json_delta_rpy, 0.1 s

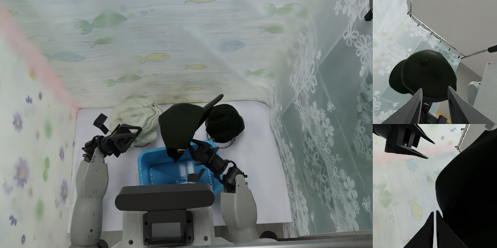R 385 -54 439, 56 73 38, -14 -37 92, 4. L 402 110 487, 6 -78 63, -81 32 48, 36. Camera 70 -33 1408, 36 -2 -93, -4 -100 0

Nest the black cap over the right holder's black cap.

{"right": {"position": {"x": 1.0, "y": -0.3, "z": -0.6}, "rotation": {"roll": -3.9, "pitch": -4.6, "yaw": -3.5}, "grip": 0.00}, "left": {"position": {"x": -7.0, "y": -0.7, "z": -2.2}, "rotation": {"roll": 0.1, "pitch": 0.8, "yaw": 0.1}, "grip": 0.39}}
